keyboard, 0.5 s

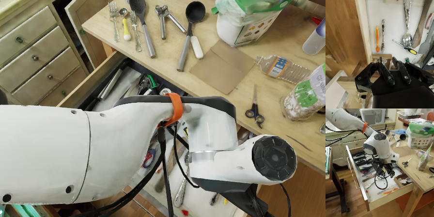R 233 652 139, 19 97 17, -81 5 58, 39. Camera 850, 0 89 45, 100 0 0

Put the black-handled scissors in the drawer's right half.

> d24 r43 w51 i6 q1 l3 z16
